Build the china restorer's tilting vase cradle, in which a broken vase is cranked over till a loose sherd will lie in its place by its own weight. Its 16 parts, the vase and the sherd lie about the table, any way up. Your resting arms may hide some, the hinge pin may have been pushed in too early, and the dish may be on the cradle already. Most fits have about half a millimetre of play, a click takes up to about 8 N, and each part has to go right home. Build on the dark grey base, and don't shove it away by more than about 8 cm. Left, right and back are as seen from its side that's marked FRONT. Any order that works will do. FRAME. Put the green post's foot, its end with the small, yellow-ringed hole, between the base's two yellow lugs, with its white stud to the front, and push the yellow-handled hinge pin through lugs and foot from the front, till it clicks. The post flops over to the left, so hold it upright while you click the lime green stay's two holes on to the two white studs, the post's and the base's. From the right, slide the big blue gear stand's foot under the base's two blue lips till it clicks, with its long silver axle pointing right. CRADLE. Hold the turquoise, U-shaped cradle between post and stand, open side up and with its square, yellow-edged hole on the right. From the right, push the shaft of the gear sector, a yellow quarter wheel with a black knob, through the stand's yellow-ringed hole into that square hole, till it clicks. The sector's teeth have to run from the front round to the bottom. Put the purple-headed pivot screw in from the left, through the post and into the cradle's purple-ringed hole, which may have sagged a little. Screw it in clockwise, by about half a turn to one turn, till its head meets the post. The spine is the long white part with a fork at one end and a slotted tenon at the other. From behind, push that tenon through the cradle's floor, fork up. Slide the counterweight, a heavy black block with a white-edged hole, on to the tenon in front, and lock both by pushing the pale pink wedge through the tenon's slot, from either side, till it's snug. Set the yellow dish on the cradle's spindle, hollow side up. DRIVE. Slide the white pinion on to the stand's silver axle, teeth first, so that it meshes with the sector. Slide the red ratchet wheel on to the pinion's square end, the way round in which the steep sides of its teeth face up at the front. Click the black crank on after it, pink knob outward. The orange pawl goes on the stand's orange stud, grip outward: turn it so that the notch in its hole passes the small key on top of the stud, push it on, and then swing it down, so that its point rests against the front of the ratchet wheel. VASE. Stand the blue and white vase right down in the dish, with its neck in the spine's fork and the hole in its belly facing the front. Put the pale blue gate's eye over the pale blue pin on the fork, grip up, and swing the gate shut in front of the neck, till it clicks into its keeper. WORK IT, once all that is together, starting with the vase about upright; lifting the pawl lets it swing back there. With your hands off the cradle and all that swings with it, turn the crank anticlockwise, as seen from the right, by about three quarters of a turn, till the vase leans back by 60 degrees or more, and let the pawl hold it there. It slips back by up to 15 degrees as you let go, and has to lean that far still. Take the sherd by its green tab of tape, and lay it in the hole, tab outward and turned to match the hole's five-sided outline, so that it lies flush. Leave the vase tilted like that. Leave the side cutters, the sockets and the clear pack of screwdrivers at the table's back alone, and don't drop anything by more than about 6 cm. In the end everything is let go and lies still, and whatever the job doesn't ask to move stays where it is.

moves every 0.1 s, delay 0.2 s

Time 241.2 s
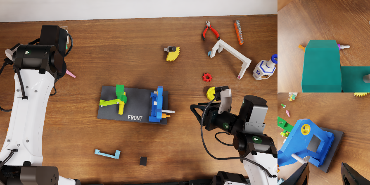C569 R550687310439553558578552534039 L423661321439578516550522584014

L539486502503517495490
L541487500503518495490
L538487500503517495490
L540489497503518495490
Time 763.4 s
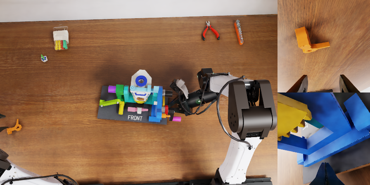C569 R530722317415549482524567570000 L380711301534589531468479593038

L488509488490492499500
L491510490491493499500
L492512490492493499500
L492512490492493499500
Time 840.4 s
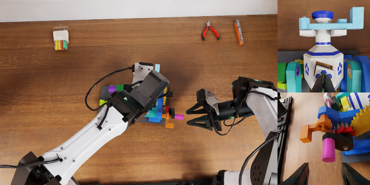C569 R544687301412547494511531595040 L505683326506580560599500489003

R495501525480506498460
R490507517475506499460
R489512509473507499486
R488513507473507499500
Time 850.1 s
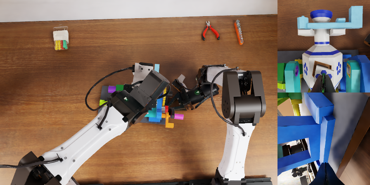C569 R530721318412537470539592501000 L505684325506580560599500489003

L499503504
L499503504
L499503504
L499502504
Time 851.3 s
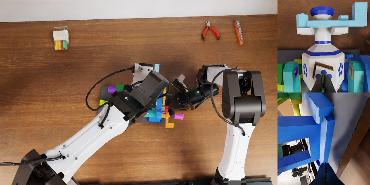C569 R530721318412537470539592501000 L505685326506580559599501489003

hold
hold
L499500501
L499501503
L499501502
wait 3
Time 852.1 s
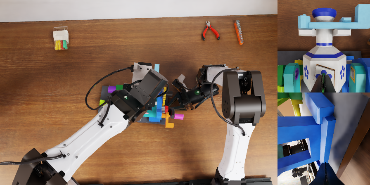C569 R530721318412537470539592501000 L504686327506580559600500491003

L501501500
L501503501
L501503501
L500502500
L500502500
L500502500
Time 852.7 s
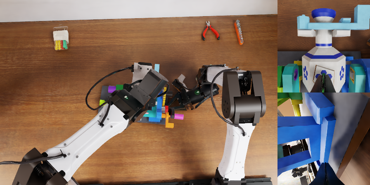C569 R530721318412537470539592501000 L504686327506580559600500491003

L500502500
L500502500
L500502500
L500502500
L500502500
L500502500
L500502500
L500502499
L500502499
L500503499
L500505499
L499504499
L499504499
L499504498
L499504498
L499504498
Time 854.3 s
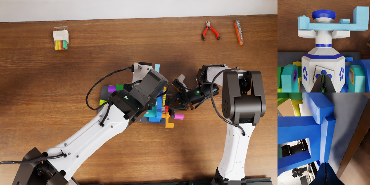C569 R530721318412537470539592501000 L505686327506580560600499490003

L499504498
L499504498
L499504498
L499503498
L499503498
L499503498
L499503498
L499503498
L500504497
L502505496
L501505496
L500505496
L499504497
L500504497
L500504497
L500504497
L500504497
L500504497
L500504497
L500504497
L500504497
L500504497
L500504497
L499504499495500503498
L498504500491500505498
L500505500492500504498
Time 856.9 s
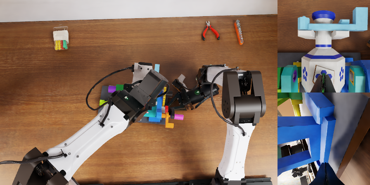C569 R530721318412537470539592501000 L505686327506580560600500490003

L500509499494500502498
L499510499495500501498
L499513498494500502498
L498516497493500502498
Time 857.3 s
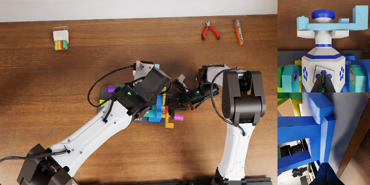C569 R530721318412537470539592501000 L505686328503582557599503490003

L498517496493500502498
L497516495493500502498
L497516495493500502498
L497516495493500502498
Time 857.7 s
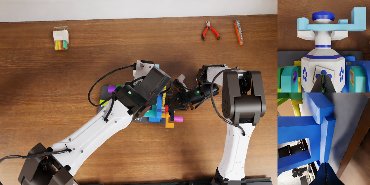C569 R530721318412537470539592501000 L505687328503582557600503490003

L497516495493500502498
L497516495493500502498
L497516495493500502498
L497516495493500502498
L497516495493500502498
L497516495493500502498
L497516495493500502498
L497516495493500502498
L497516495493500502498
L497516495493500502498
L497516495493500502498
L497516495493500502498
L498513496492500503498
L499509498491500503498
L499506499491499503498
L500503500491499503498
L500503501492499502498
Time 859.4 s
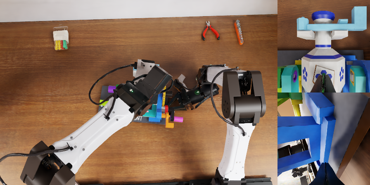C569 R530721318412537470539592501000 L505686328502584555599504490003

L500504501493498501498
L499507500494498501498
L499510500494498500498
L498511499494498500498
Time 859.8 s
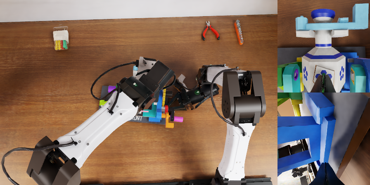C569 R530721318412537470539592501000 L505686328499586550599507490003

L498514498494499501498
L497516497493499501498
L497518496493499502498
L497518496493499502498
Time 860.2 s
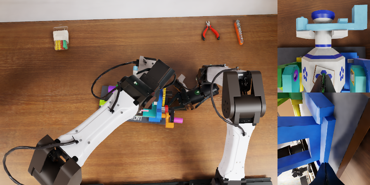C569 R530721318412537470539592501000 L505687329499587550599507490003

L497517496493499502498
L497517496493499501498
L497517496493499501498
L496517496493499502498
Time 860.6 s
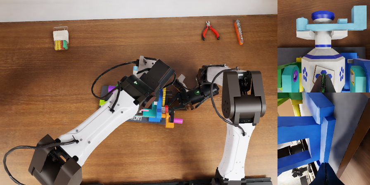C569 R530721318412537470539592501000 L505687329499587549599507490003

L497517495493499502498
L497517495493499502498
L497517495493499502498
L496517495493499502498
L496517495493499502498
L497517495493499502498
L496517495493499501498
L496517495493499501498
L496517495493499502498
L496517495493499502498
L496517495493499502498
L497511497495499501498
L498506498497499500498
L501501498499500500498
L503496499501501499498
L502496499
L502497498
L501497498
L501497498
L501497498
L502497497
L502497497
L501497498
L501497498
L501497498
L501497498
L501497498
L502497497
L500499499495499502498
L499500500490498504498
L501501502489498504498
L502504503490498502498
L502502504494498500498
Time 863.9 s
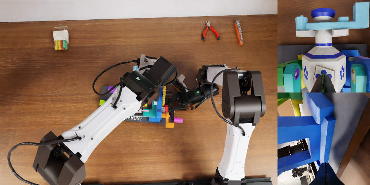C569 R530721318412537470539592501000 L505687329495590544599510489003

L501502504496498498498
L501501504498498498498
L501501503498498498498
L501501503498498499498
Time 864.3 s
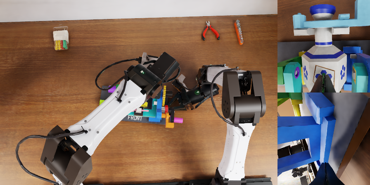C569 R530721318412537470539592501000 L506687329493592539599512489003

L501501503
L501501503
L501501503
L500501503
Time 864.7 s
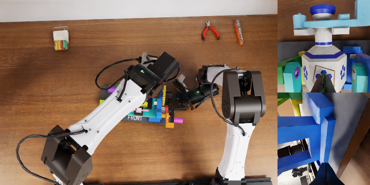C569 R530721318412537470539592501000 L506687329493592539599512489003

L500501503
L501501503
L501501503
L500501503
L500501503
L500501503
L500501502499498498524
L500501502499498498524
L500499502499498499515
L500498503
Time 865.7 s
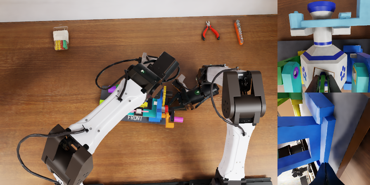C569 R530721318412537470539592501000 L506688328493592537599512489018

L501497504
L501497504
L501493502
L501490501
L502486499
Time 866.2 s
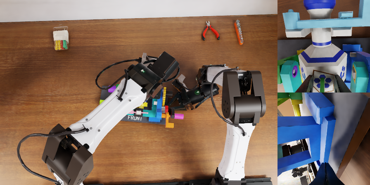C569 R530721318412537470539592501000 L506688328493593537599511489025

L502481498503500499500
L504472496504501499500
L506462494506501498500
L509462500508501496500
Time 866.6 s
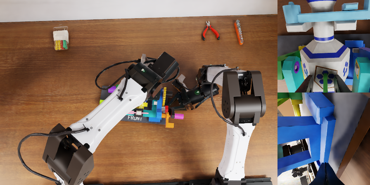C569 R530721318412537470539592501000 L504689326491594533598513489026

L512465505510501494500
L509469505510500495500
L508470505509500495500
L508470505509500495500
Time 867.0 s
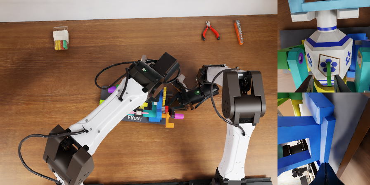C569 R530721318412537470539592501000 L504687324489595530598515488026

L508470506509500495500
L505474505508500496500
L501479503507500497500
L500485502505499498500
